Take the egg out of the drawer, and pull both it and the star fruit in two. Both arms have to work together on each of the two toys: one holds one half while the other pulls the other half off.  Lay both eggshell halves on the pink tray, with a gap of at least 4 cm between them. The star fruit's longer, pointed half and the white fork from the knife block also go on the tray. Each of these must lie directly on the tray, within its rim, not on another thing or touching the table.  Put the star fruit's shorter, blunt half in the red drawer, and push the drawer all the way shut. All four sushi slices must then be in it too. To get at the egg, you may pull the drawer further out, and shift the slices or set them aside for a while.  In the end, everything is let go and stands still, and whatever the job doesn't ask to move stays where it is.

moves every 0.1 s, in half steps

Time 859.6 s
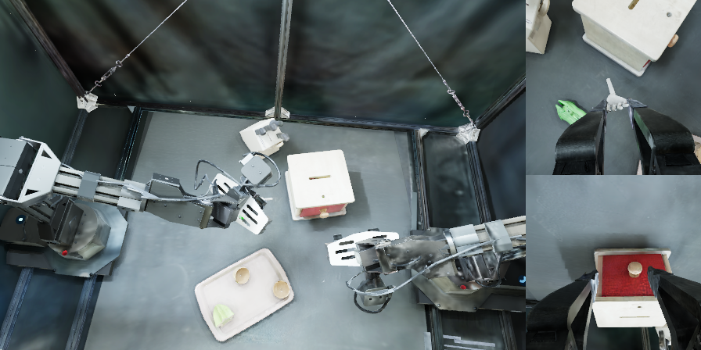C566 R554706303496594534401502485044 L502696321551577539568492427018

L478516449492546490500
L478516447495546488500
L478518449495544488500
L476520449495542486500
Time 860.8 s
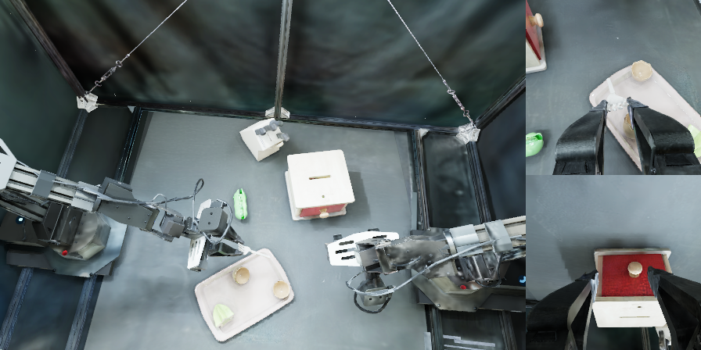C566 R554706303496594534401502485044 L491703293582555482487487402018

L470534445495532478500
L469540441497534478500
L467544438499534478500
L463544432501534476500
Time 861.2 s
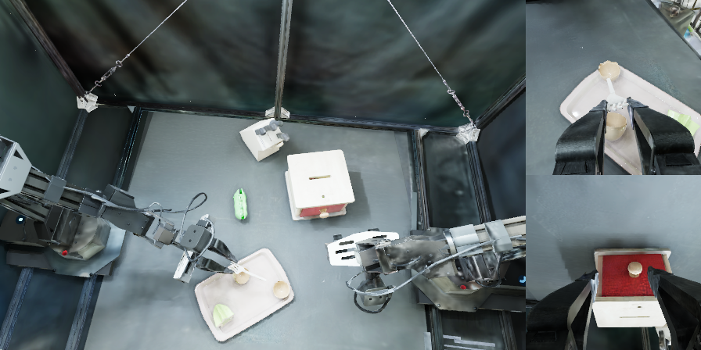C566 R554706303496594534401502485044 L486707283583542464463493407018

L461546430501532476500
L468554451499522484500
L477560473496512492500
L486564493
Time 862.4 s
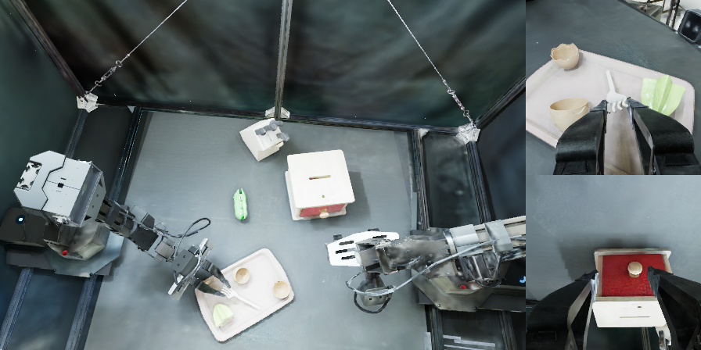C566 R554706303496594534401502485044 L482725273581532451448500414017

L483528513498494504500
L483528513498494504500
L483530515500494506500
L485524513500496506500
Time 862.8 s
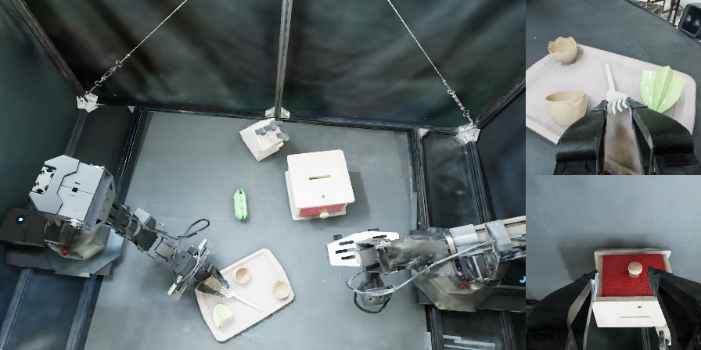C566 R554706303496594534401502485044 L481728274581532451448499414017

L487518511500496506500
L487516513500494506500
L489514514500494504500
L489514512500496504500
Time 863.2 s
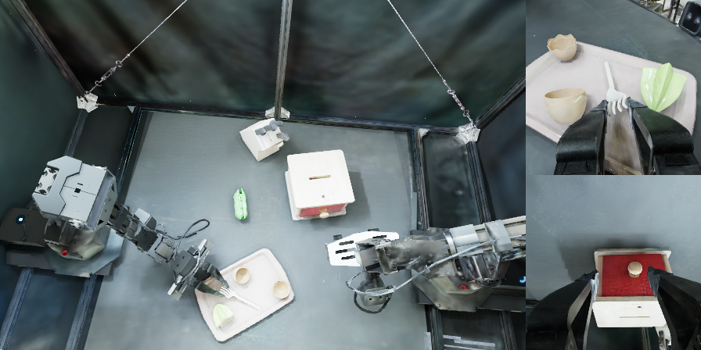C566 R554706303496594534401502485044 L480728274581532451449499414017

L489512512498496504500
L491510512
L496504508
L498502504
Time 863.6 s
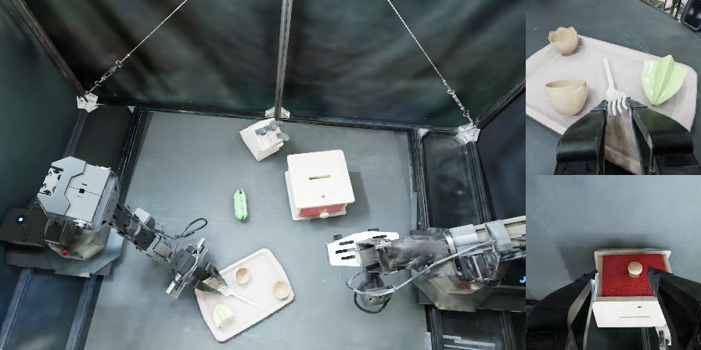C566 R554706303496594534401502485044 L479730275581533452450498414017

L500502502500498500507
hold
hold
hold
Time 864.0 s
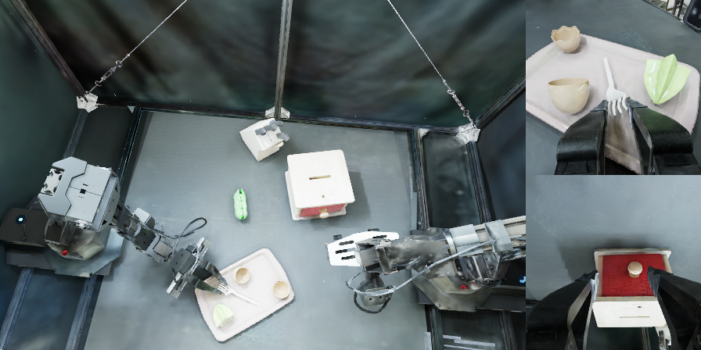C566 R554706303496594534401502485044 L479730275582533453451498413016

hold
L498500498500502500514
L500500498500502500512
L500500498500500500507
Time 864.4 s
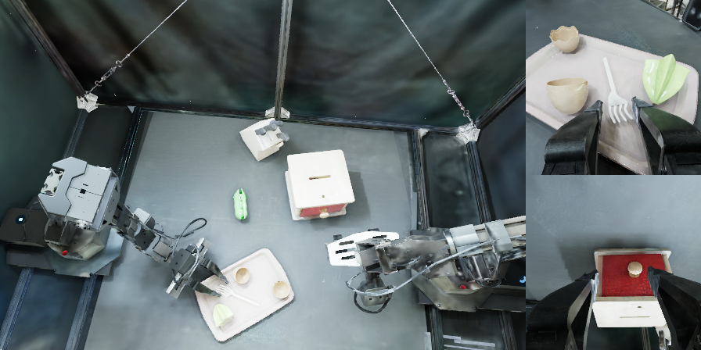C566 R554706303496594534401502485044 L479730275582533453450498413028

hold
hold
hold
L486480505
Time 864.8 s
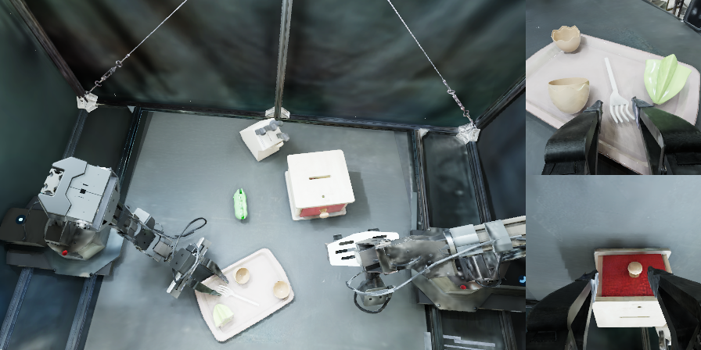C566 R554706303496594534401502485044 L479730275582533453451498413028

L471460511
L467434513502500504500
L469426519504496508500
L471416519507492512500
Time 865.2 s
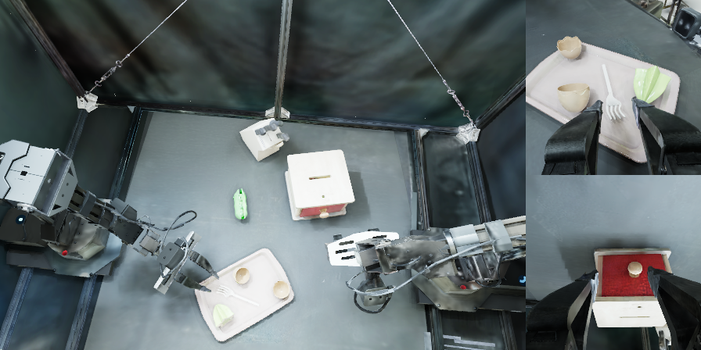C566 R554706303496594534401502485044 L473719277581537454451498413028

L471412517509490516500
L482442509508494510500
L492476504506500504500
L500494500
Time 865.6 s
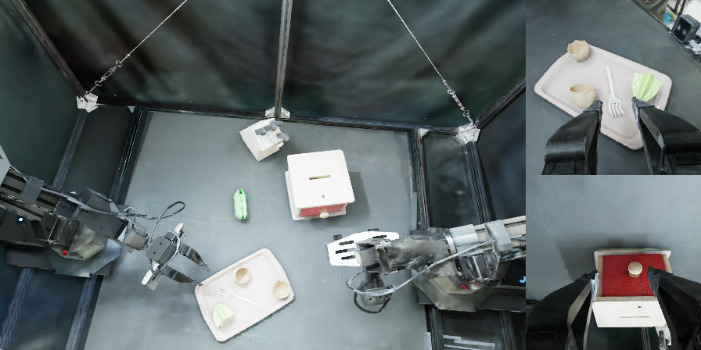C566 R554706303496594534401502485044 L470710279580543458454499411028

L504494500
L506494500
L506496502
L506496500
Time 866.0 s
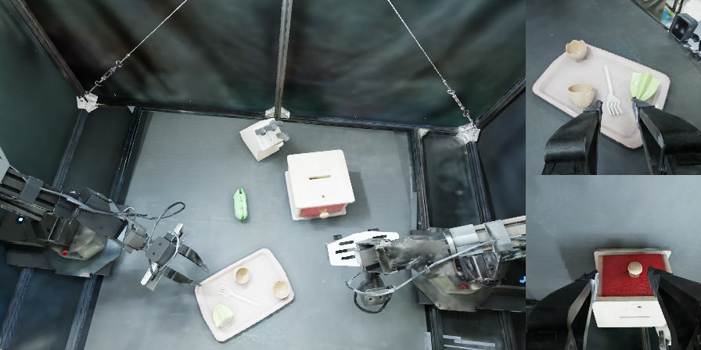C566 R554706303496594534401502485044 L469711279579544458453499412028

L506496500
L506494500
L504496500
L504498500
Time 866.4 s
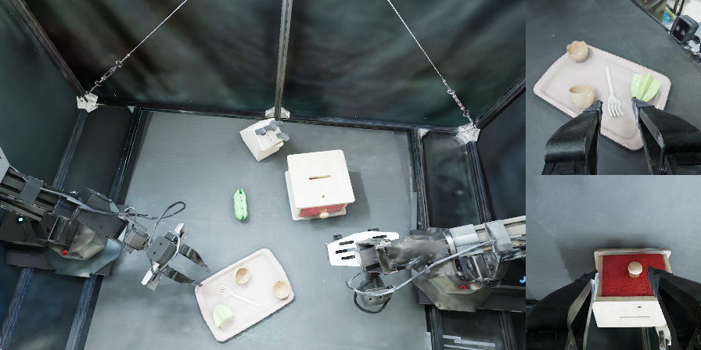C566 R554706303496594534401502485044 L470710279580543458454498411028

hold
hold
hold
hold
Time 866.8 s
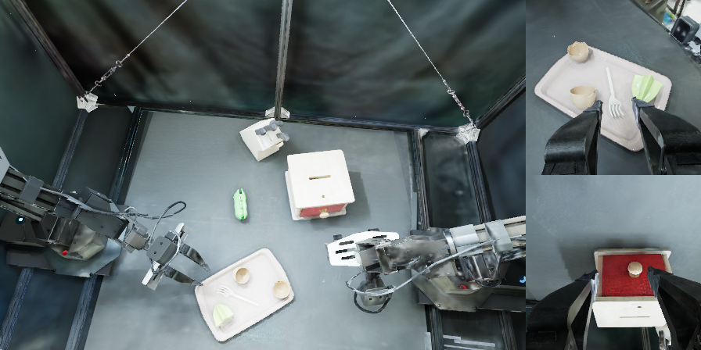C566 R554706303496594534401502485044 L470710279580543458454499411028

hold
hold
hold
hold
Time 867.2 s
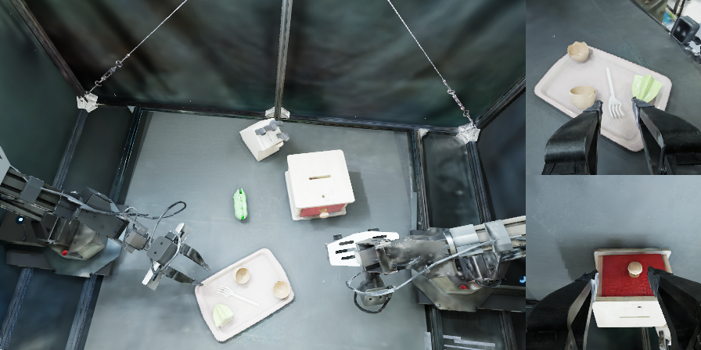C566 R554706303496594534401502485044 L470710279580543458454499411028

hold
hold
hold
hold
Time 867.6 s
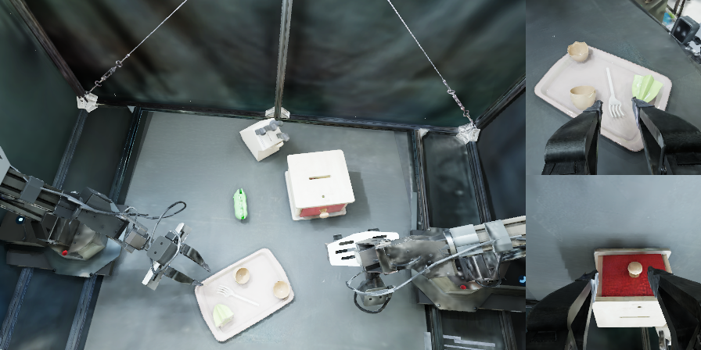C566 R554706303496594534401502485044 L470710279580543458454499411028

done
